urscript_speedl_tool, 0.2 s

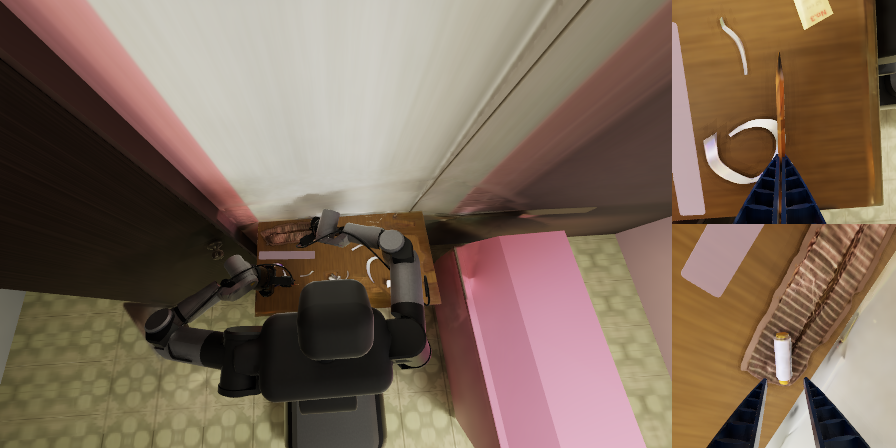R -73 1252 398, -15 95 26, -59 -30 75, 34. L -258 1247 155, 26 96 2, -4 3 -100, 2. Camera 1324, 0 95 32, 100 0 0

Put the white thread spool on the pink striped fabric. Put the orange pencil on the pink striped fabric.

speedl(in_tool([-0.011, -0.005, -0.059, 0.05, 0.00, 0.04]), a=5) # right
rq_move(167) # right
speedl(in_tool([0.000, -0.010, -0.003, 0.00, 0.00, 0.00]), a=5) # left
rq_move(255) # left
